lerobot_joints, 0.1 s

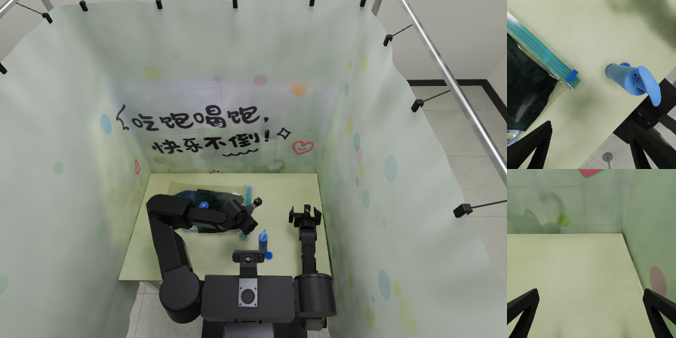R joints 1 6 -3 -113 -5 -1 42, 445 -245 137, 94 -3 -35, -3 -100 1, 99. L joints 77 -25 -82 129 74 52 -89, 321 23 254, 12 -20 -97, -77 -64 4, 73. Camera -154 -36 1358, 56 2 -83, 1 -100 -2
{"right_j1.pos": 1.3, "right_j2.pos": 6.0, "right_j3.pos": -2.5, "right_j4.pos": -112.7, "right_j5.pos": -5.4, "right_j6.pos": -1.2, "right_j7.pos": 41.8, "right_grip.pos": 99, "left_j1.pos": 77.0, "left_j2.pos": -24.7, "left_j3.pos": -82.1, "left_j4.pos": 128.8, "left_j5.pos": 73.5, "left_j6.pos": 52.2, "left_j7.pos": -89.4, "left_grip.pos": 73}

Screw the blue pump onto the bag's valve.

{"right_j1.pos": 1.7, "right_j2.pos": 6.1, "right_j3.pos": -2.6, "right_j4.pos": -112.4, "right_j5.pos": -5.5, "right_j6.pos": -1.1, "right_j7.pos": 41.2, "right_grip.pos": 99, "left_j1.pos": 83.4, "left_j2.pos": -15.8, "left_j3.pos": -88.2, "left_j4.pos": 127.1, "left_j5.pos": 79.4, "left_j6.pos": 61.5, "left_j7.pos": -88.5, "left_grip.pos": 74}
